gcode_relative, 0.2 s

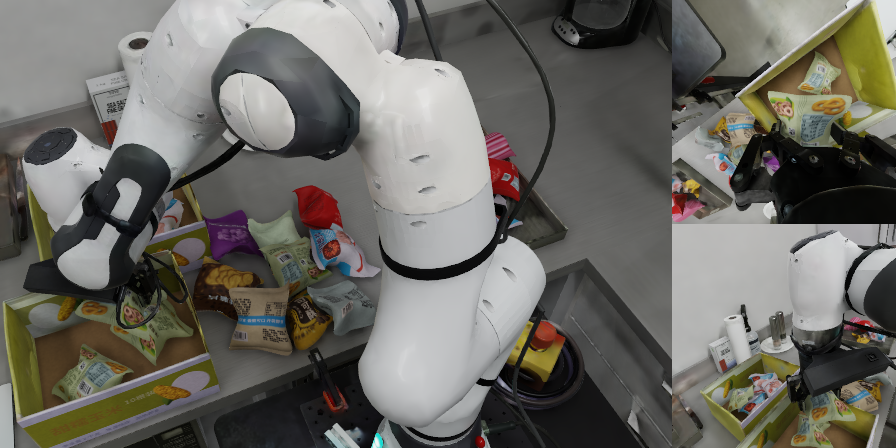R 395 349 204, 0 -1 -100, 57 82 -1, 80. Camera -301 267 1103, 59 -25 -76, -40 -92 -1

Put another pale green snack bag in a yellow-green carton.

G91 G1 X-7.1 Y-8.4 Z-46.4 A-0.2 B0.1 C-0.3 S79.1
